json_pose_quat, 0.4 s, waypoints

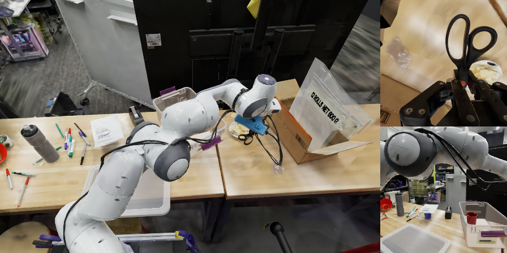R 467 -639 181, 8 -10 -99, 70 71 -2, 18. Camera -181 -277 976, 66 -5 -75, -7 -100 1
{"arm": {"position": [0.467, -0.639, 0.181], "rotation": [0.054, 0.377, 0.924, -0.030], "gripper": 0.018}}

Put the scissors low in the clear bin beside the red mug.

{"arm": {"position": [0.534, -0.533, 0.231], "rotation": [0.049, 0.167, 0.985, -0.007], "gripper": 0.000}}
